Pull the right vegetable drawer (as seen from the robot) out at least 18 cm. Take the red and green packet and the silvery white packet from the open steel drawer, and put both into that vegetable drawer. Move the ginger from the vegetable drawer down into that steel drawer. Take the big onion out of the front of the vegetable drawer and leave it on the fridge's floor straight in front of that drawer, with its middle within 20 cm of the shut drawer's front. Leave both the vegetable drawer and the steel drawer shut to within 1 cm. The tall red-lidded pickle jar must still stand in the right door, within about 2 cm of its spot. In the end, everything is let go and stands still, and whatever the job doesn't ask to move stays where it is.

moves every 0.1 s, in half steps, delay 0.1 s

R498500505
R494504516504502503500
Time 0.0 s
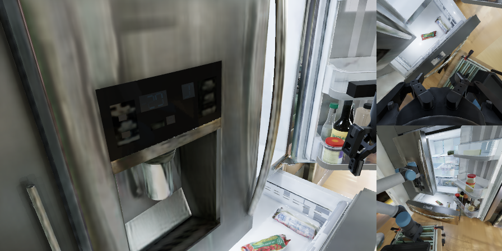C525 R586578348501600501600499504085

R488508535507506506500
R478512557511510510500
R469518581515514513500
R463524604519518517500
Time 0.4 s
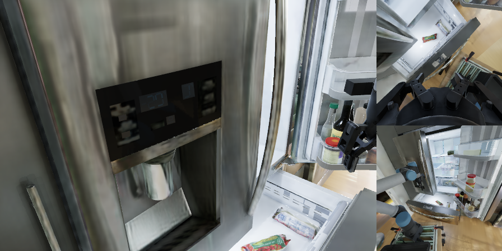C525 R585578352499600504600501503085

R459528623523522520500
R456532640527524525500
R454532652529526528500
R457532662532528531500
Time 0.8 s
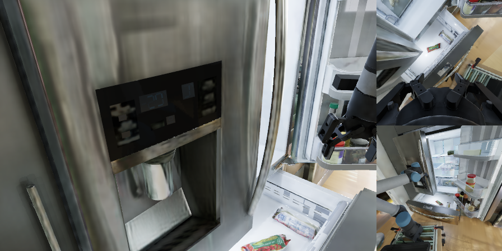C525 R580581366492599514599509495085

R459532667533528533500
R465530669536528534500
R470528667537528536500
R477524661538528538500
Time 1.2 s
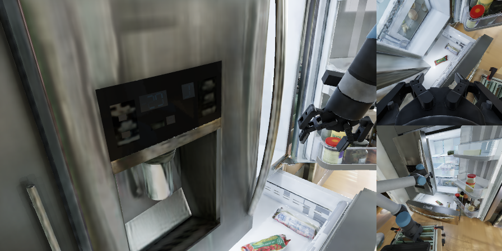C525 R575584387481593530596524486085

R484522654538526538500
R490518644538524538500
R496516632537522536500
R501514619536520534500
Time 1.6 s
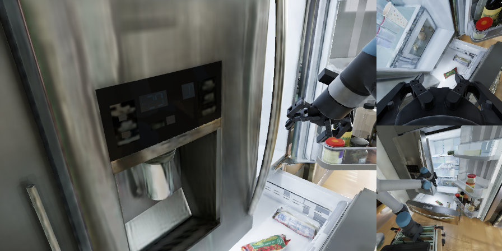C525 R572585406472583548589541481085

R505510604532518531500
R509510589532516529500
R511508575528514527500
R512508558524512524500
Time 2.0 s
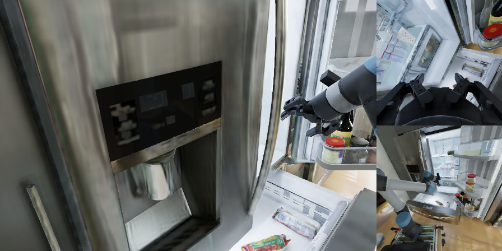C525 R572586420465571562581556482085

R511506546520510519500
R509506533516506515500
R508506523511504510500
R506508513505502506500
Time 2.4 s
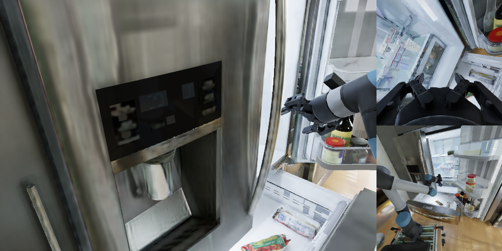C525 R574586426463561570575564484085

R503508507
R503510501
R502510499
R501508497
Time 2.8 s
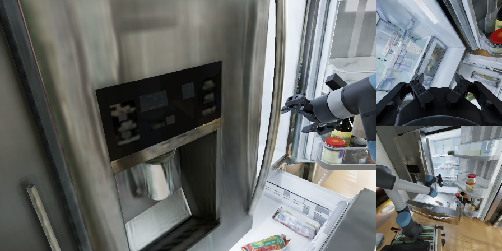C525 R574585428462559571574566485085

R501508497
R501508497
R499506498
R499504498
hold
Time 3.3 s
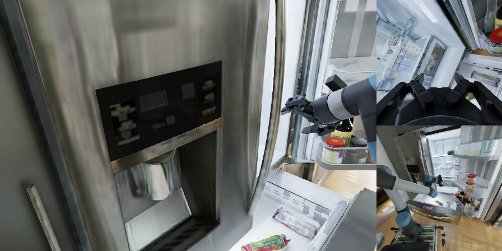C525 R574586427462559571574566485085

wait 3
R495498509501502502500
R482494533503504507500
R461490567507506514500
R434488609512508525500
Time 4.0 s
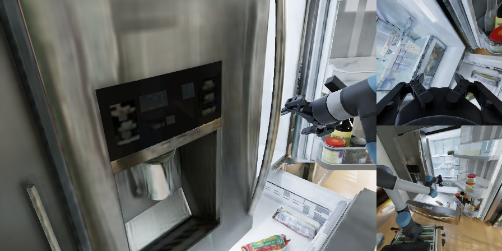C525 R573587428462559571573567484085

R406492644514512535500
R376504669518512547500
R351524681517512556500
R330548679519512564500
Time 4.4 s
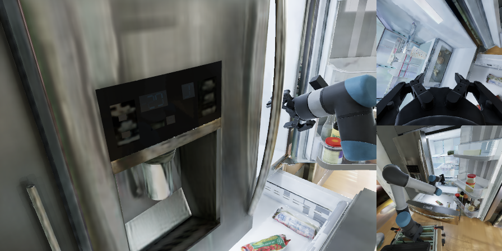C525 R564586444458550576563576485085

R316574664517508569500
R310598641516506572500
R313616610514502571500
R326626577510498568500
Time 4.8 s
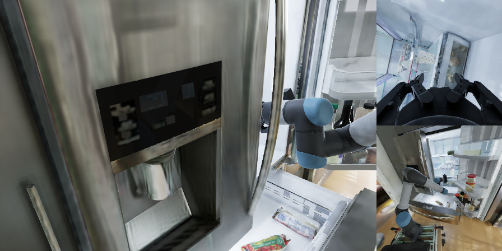C525 R543594464450532580539591488085

R346626548509496562500
R374614524507496552500
R408588510505496539500
R441558501503498525500
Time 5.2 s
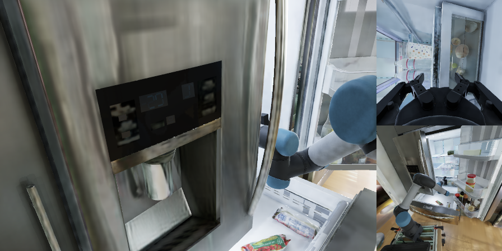C525 R524609472443515581514599492085

R467532500502498514500
R482514500502498508500
R491504500
R496500500
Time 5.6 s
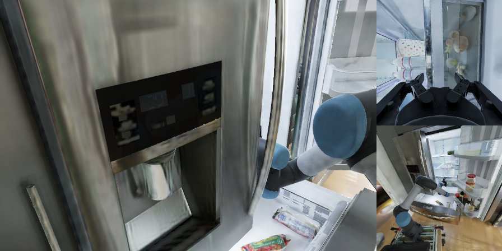C525 R518615472441510580506600492085

hold
hold
hold
hold
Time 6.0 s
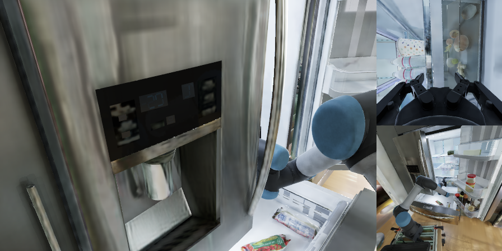C525 R518615472441509580505600493085

hold
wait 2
R497500504499500498471
R493500508499500498471
R491500509499500498471
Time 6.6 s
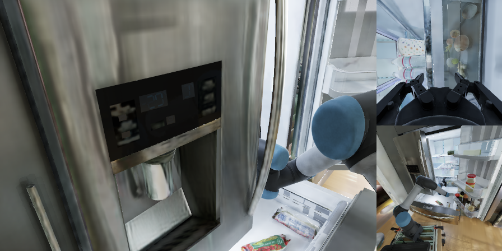C525 R518615472441509580505600493085

R490500511
R490502511500502500486
R490502511
R492502511
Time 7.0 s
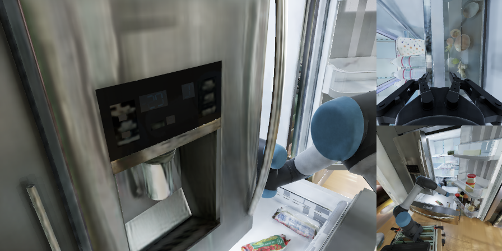C525 R516614473441509580506600493056

R491502509
R493502508
R493502508
R494502507
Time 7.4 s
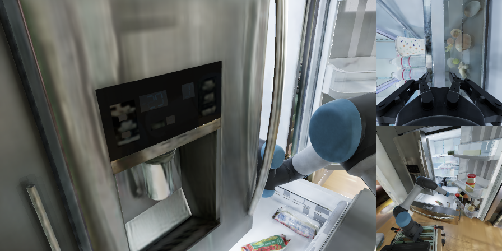C525 R515614474441509580505600493056

R494502507
R494502507
R494502507
R494504507
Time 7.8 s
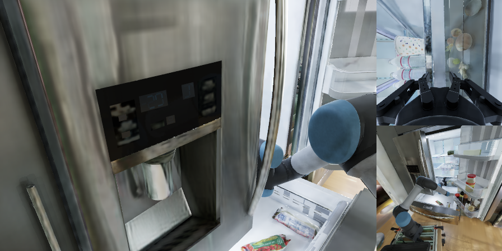C525 R515614475441509580505600493056

R494504507
R494504507
R494502507
R496502506
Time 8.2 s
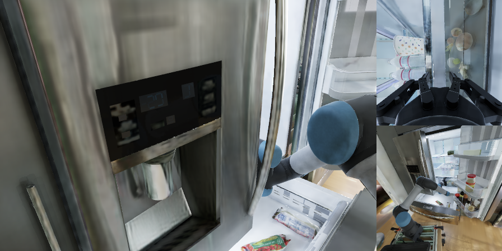C525 R514615475441509580505600493056

R498502505500500500460
R499502503500500500460
R501502502500500500460
hold
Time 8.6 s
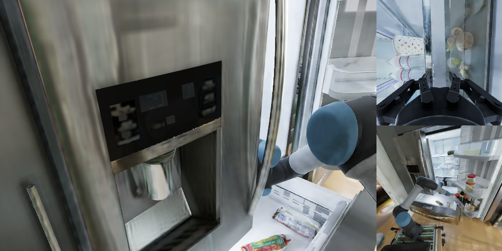C525 R513615476441508580505600493048

R502502499500500500460
R506502495497500499466
R505502496497500499466
R505502496497500499466
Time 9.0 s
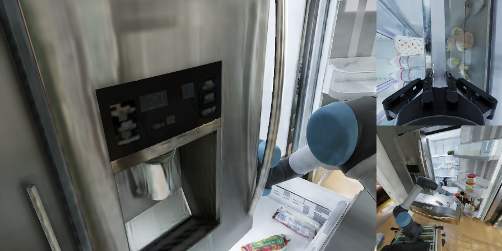C525 R513615476441508580505600494034

R505502496
R503502496
R503502496
hold
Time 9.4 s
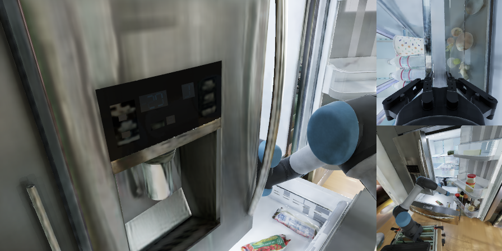C525 R514615476441509580505600493034

R511502490
R518502483
R526502475
R530502470
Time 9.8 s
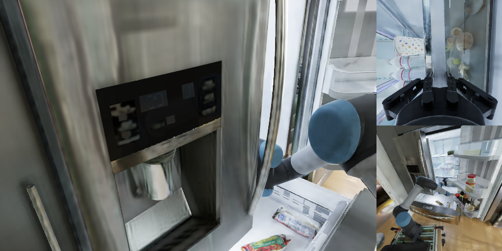C525 R515615475441509580506600493034

R533502467
R534502464
R530502470
R530502470
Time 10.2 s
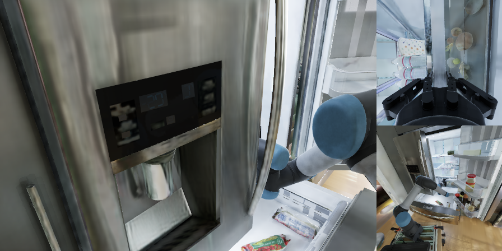C525 R518615471441509580506600493034

R530502470
R531502468
R533502467
R534502464
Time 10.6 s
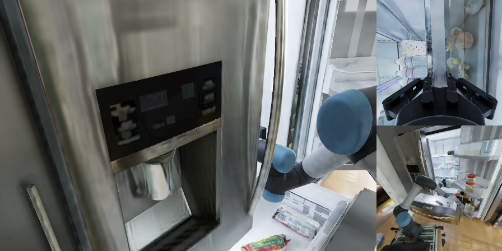C525 R522614467441509580505600493034

R536502463
R530502470
R530502470
R529502468
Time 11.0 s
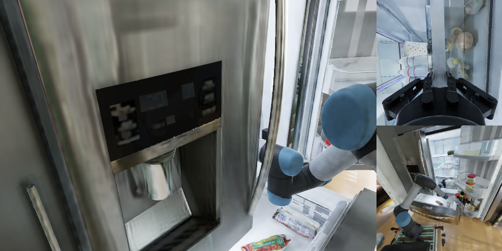C525 R526614463441509580505600493034

R531502468
R534502464
R534502464
R536502463
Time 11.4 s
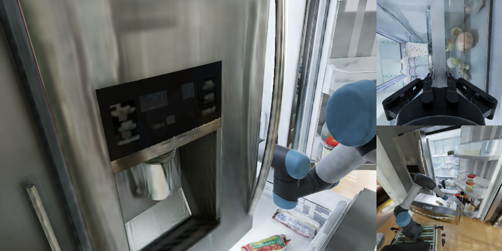C525 R530614459441509580505600493034

R530502470
R529502468
R529502468
R531502468
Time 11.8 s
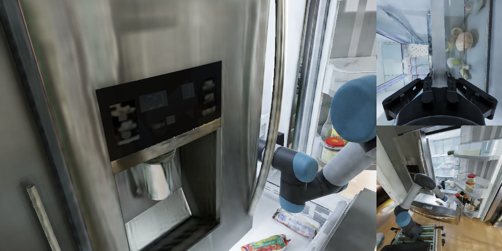C525 R533614455441509580505600493034

R533502467
R534502464
R534502464
R529502468
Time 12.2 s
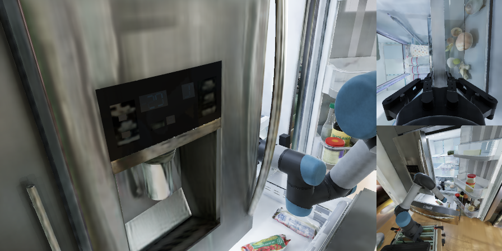C525 R537614452441509580505600493034

R529502468
R529502468
R531502468
R533502467
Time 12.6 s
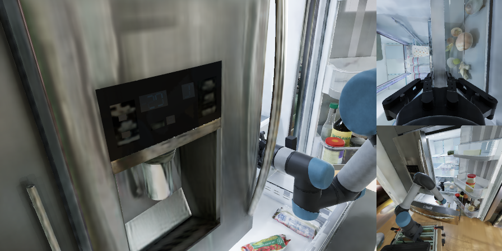C525 R541614448441509580505600493034

R533502467
R531502468
R529502468
R522502476
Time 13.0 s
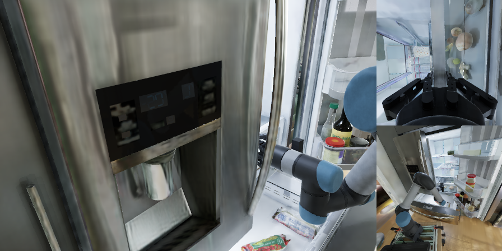C525 R545614444441509580505600493034

R521502479
R519502480
R517502481
R517502481
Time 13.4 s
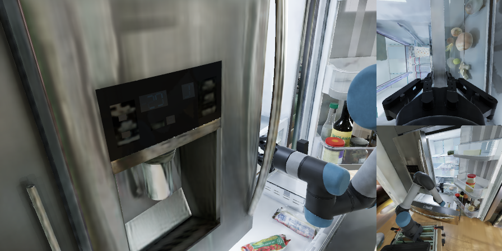C525 R547614441441509580505600493034

R516502483
R516502483
R515502484
R513502485
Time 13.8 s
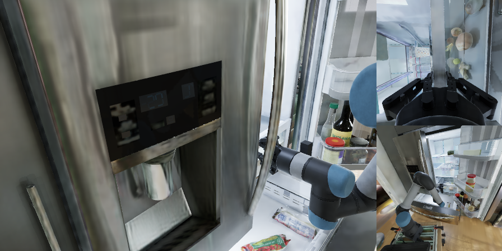C525 R549614439441509580505600493034

R512502488
R510502489
R510502489
R509502491
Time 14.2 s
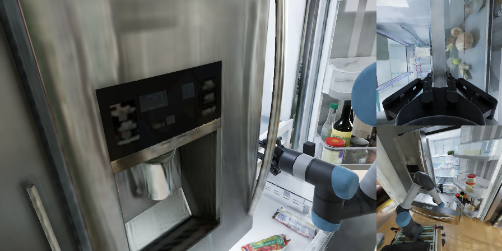C525 R551614438441509580505600493034

R509502491
R507502492
R507502492
R506502493
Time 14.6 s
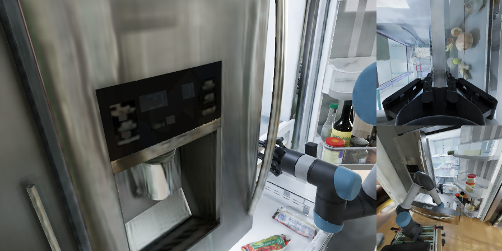C525 R552614437441509580505600493034

R506502493
R506502493
R506502493
R506502493
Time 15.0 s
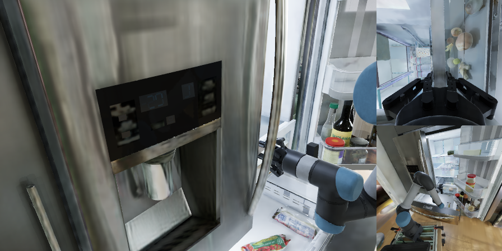C525 R552614436441509580505600493034

R506502493
R506502493
R506502493
R505502496
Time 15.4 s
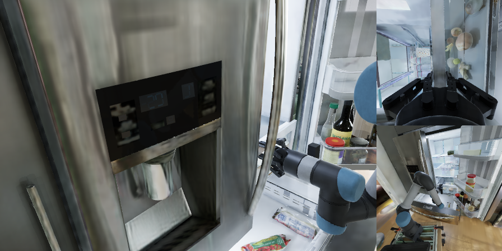C525 R553614435441509580505600493034

R503502496
hold
hold
hold
R502502499500500500528
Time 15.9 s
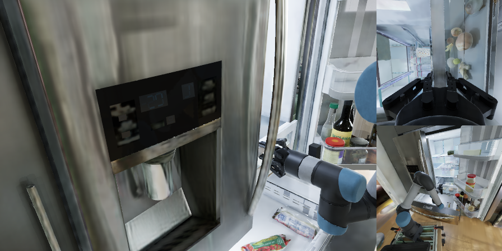C525 R554614435441509580505600493034

R502502499500500500528
R501502497500500500528
R501502497500500500528
R509502491500500500521
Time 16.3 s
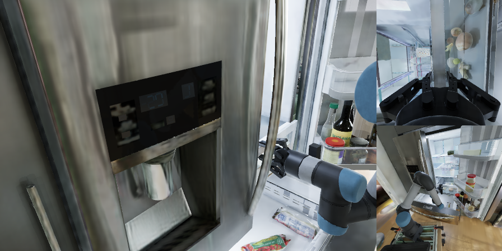C525 R554614435441509580505600493048

R515500484500500500507
R521500479
R526498475
R525490477500498491500
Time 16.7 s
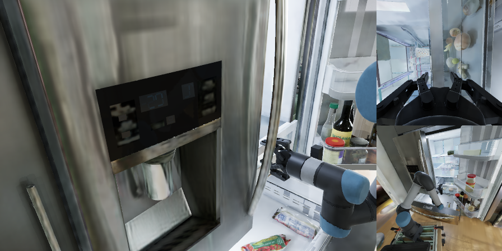C525 R555615433441510580505600492062

R522482481499496483500
R514472487494492469500
R508466494492488460500
R503460496488486451500
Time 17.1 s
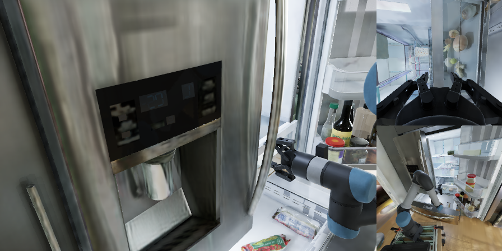C525 R557614430441515579512599490062

R500458500486486447500
R500456500484484443500
R500456500484484443500
R497456499485484441500
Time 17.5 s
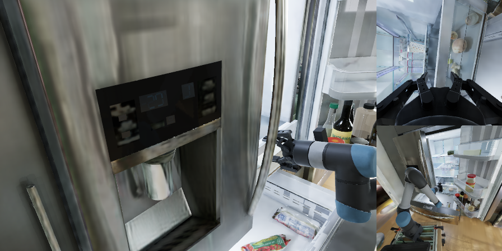C525 R558610431441533574533593485062

R497456499486482442500
R495456503486482442523
R494456505487480444523
R489458510487478449523
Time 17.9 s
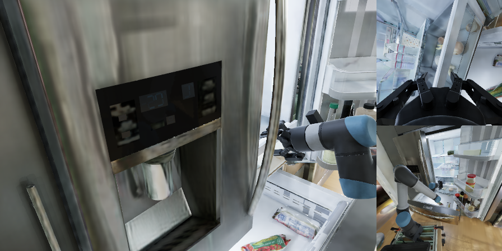C525 R557606431447551567556581482063

R487460510488476451522
R483462515488474455508
R480464518488472457500
R477468522489470459500
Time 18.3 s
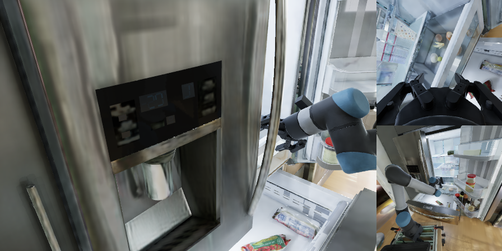C525 R556603431452564560571568483085

R474470524491470462500
R473472526489468463500
R471474527490468465500
R471476527488466466500
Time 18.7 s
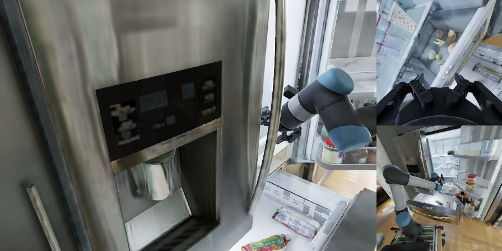C525 R553601434458576549584553490085

R471478527488466466500
R469480528488466466500
R470480530488466466500
R470480530488466466500
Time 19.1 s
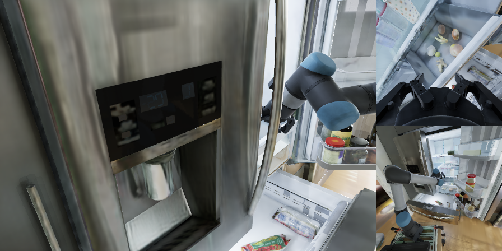C525 R550599437463584539592540500085

R472480529489468468500
R477484522493474475500
R479484521493476475500
R479486521493478477500
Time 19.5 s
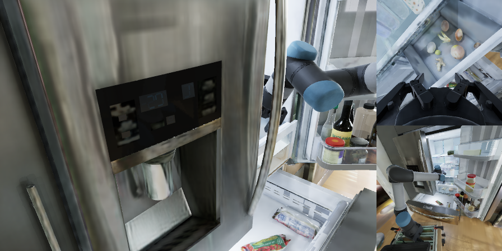C525 R547597440470591530595528510085

R481486520494480478500
R481486520494480478500
R482486517495480480500
R482488517493480481500
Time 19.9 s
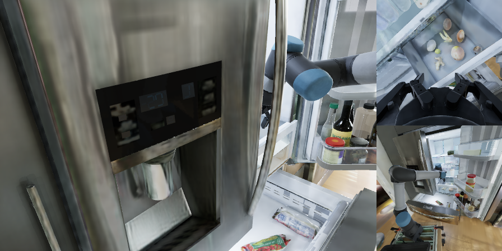C525 R545596442476594525596520517085

R484488517494482483500
R485488516495484485500
R485490516496486486500
R486490513496486486500
